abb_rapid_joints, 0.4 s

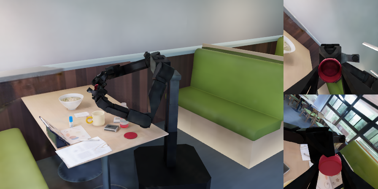R joints -69 19 73 -84 -28 23 -8, 589 130 290, 11 99 -4, 76 -6 65, 40. L joints 28 -20 -5 87 116 -17 -67, 589 147 287, 21 -93 30, -64 10 76, 39. Torso joints 100. Base. Camera 474 1933 879, -11 -93 -34, -99 11 0
T_ROB_R: MoveAbsJ [-68.9,19.2,73.4,-83.9,-28.0,23.2,-8.4], vmax, fine, tool0;
T_ROB_R: g_MoveTo 39.7;
T_ROB_L: MoveAbsJ [27.8,-20.1,-5.1,86.8,115.6,-17.2,-67.0], vmax, fine, tool0;
T_ROB_L: g_MoveTo 39.4;
Set_torso [100.0];
Set_base [0.0,0.0,0.0];

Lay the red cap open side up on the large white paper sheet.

T_ROB_R: MoveAbsJ [-68.9,19.2,73.4,-84.1,-28.0,23.1,-8.4], vmax, fine, tool0;
T_ROB_R: g_MoveTo 72.2;
T_ROB_L: MoveAbsJ [27.8,-20.1,-4.7,86.8,115.6,-17.2,-66.6], vmax, fine, tool0;
T_ROB_L: g_MoveTo 25.3;
Set_base [-0.2,-0.1,0.0];
